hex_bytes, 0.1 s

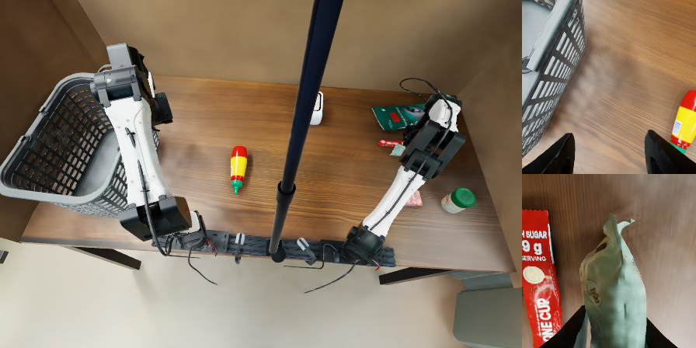R 589 831 550, 7 100 -3, -6 -2 -100, 31. L -271 554 455, -15 89 43, 94 0 33, 46. Camera 881, 2 88 47, 100 -2 0

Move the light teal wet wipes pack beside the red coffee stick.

8047F57F18008008007A58008008008008008008CB
